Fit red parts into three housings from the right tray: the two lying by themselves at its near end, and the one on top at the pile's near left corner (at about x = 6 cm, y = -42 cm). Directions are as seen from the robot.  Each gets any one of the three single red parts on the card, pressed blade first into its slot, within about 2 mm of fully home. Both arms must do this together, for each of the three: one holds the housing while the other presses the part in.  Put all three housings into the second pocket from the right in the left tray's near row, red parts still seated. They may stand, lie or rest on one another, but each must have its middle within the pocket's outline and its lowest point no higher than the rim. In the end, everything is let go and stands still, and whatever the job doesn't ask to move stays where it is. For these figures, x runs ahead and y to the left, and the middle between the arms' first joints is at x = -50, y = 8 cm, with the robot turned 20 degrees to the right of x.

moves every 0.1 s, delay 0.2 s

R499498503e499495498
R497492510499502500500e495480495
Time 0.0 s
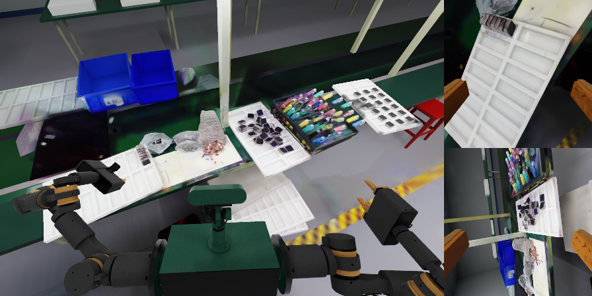C552 R618663328499537593504593463072e681679250 L385690360498583556577537448072e326676324

R495487520497504499500e489458492
R491485531496505497500e482441492
R487487543495506495500e474426498
R483492553495505492500e465416508
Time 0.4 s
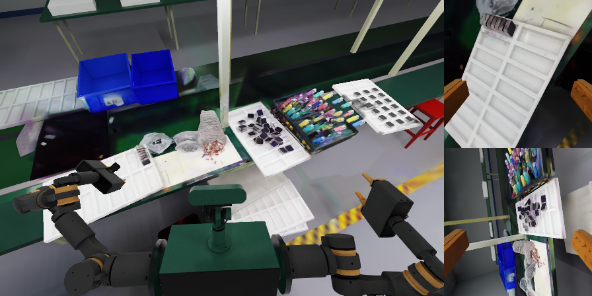C552 R616660334502539592504592460072e677667249 L385690360498583556577537448072e326676324

R479502560493503489500e456413521
R475514564492501487500e448415534
R472528565491498486500e441423546
R470541560490495485500e438435554
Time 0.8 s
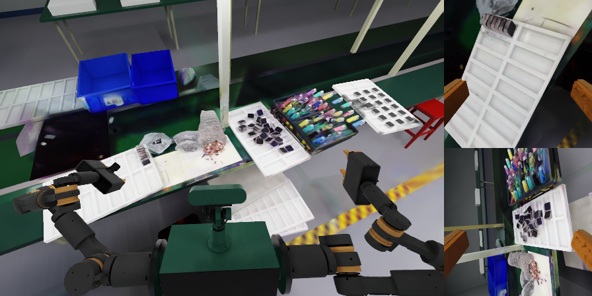C552 R607658358513545588513588453072e662634254 L385690360498583556577537448072e326676324

R470549551489493486500e439449558
R472552540488492487500e443464556
R478549529490492489500e452477549
R483540519492493492500e462486537
